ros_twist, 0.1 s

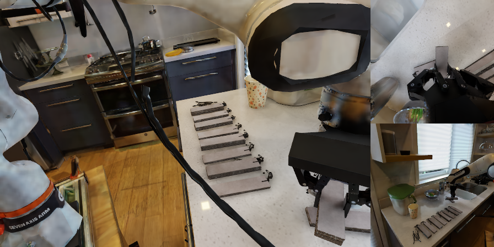R 521 -407 44, 0 1 -100, -44 90 0, 35. Camera 241 -516 369, 33 80 -49, 87 -46 -17

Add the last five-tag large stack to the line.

twist: {linear: {x: -0.068, y: 0.064, z: 0.001}, angular: {x: 0.01, y: -0.03, z: -0.64}}
gripper: {position: 0.000}
